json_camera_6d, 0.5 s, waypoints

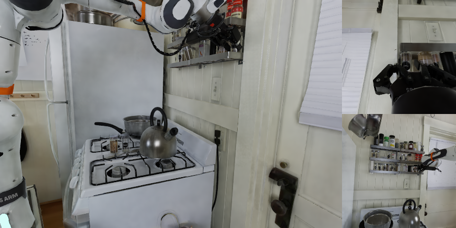R 256 -266 744, 73 53 44, -42 -17 89, 51. Camera 390, 2 -98 -18
{"arm": {"position": [0.256, -0.266, 0.744], "rotation": [-0.547, 0.832, -0.092, -0.415, -0.174, 0.893], "gripper": 0.051}}

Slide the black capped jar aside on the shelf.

{"arm": {"position": [0.260, -0.265, 0.744], "rotation": [-0.547, 0.832, -0.090, -0.411, -0.173, 0.895], "gripper": 0.051}}
